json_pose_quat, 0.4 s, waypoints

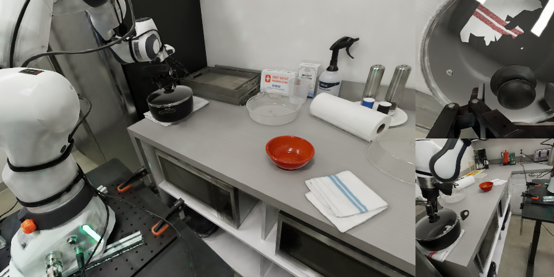R 604 488 163, 22 17 -96, -62 78 -1, 67. Camera 36 -470 562, 52 64 -56, 71 -69 -12
{"arm": {"position": [0.604, 0.488, 0.163], "rotation": [0.135, -0.327, 0.934, 0.044], "gripper": 0.067}}

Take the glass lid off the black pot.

{"arm": {"position": [0.609, 0.494, 0.156], "rotation": [0.145, -0.326, 0.933, 0.050]}}
